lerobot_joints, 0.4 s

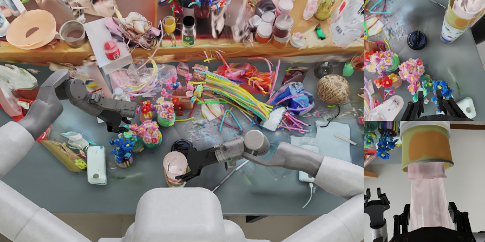R joints 75 60 -94 -119 -121 -8 -38, 271 22 288, -15 88 -45, -99 -17 1, 66. L joints -118 54 131 -92 -51 7 -65, 411 193 261, -9 -49 -87, -98 18 0, 22. Camera 21 5 1315, 36 0 -93, 1 -100 0
{"right_j1.pos": 74.7, "right_j2.pos": 59.8, "right_j3.pos": -94.4, "right_j4.pos": -118.9, "right_j5.pos": -120.9, "right_j6.pos": -8.1, "right_j7.pos": -38.5, "right_grip.pos": 91, "left_j1.pos": -117.7, "left_j2.pos": 54.1, "left_j3.pos": 131.3, "left_j4.pos": -91.5, "left_j5.pos": -50.7, "left_j6.pos": 7.1, "left_j7.pos": -65.3, "left_grip.pos": 30}

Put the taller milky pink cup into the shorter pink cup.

{"right_j1.pos": 74.3, "right_j2.pos": 59.6, "right_j3.pos": -94.5, "right_j4.pos": -118.6, "right_j5.pos": -120.6, "right_j6.pos": -7.9, "right_j7.pos": -38.5, "right_grip.pos": 100, "left_j1.pos": -117.7, "left_j2.pos": 54.1, "left_j3.pos": 131.3, "left_j4.pos": -91.5, "left_j5.pos": -50.7, "left_j6.pos": 7.1, "left_j7.pos": -65.3, "left_grip.pos": 30}
